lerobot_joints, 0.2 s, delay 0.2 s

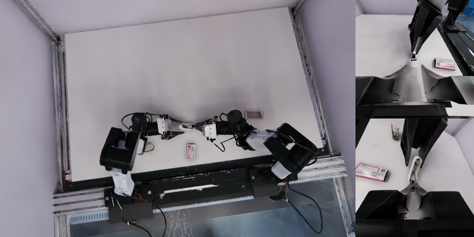R joints 35 102 23 54 -42 -41, 244 -21 43, 17 93 -31, 92 -4 38, 11. L joints -19 116 26 72 71 15, 252 56 47, 0 -100 -9, -100 0 2, 37. Camera 61 96 1163, 20 -3 -98, -14 -99 0
{"right_j1.pos": 35.1, "right_j2.pos": 101.6, "right_j3.pos": 22.8, "right_j4.pos": 54.1, "right_j5.pos": -41.9, "right_j6.pos": -40.5, "right_grip.pos": 12, "left_j1.pos": -19.3, "left_j2.pos": 116.0, "left_j3.pos": 26.0, "left_j4.pos": 72.4, "left_j5.pos": 70.8, "left_j6.pos": 15.1, "left_grip.pos": 40}

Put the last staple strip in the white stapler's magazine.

{"right_j1.pos": 33.8, "right_j2.pos": 102.7, "right_j3.pos": 24.8, "right_j4.pos": 51.9, "right_j5.pos": -45.7, "right_j6.pos": -37.1, "right_grip.pos": 4, "left_j1.pos": -19.3, "left_j2.pos": 116.0, "left_j3.pos": 26.0, "left_j4.pos": 72.4, "left_j5.pos": 70.8, "left_j6.pos": 15.1, "left_grip.pos": 40}
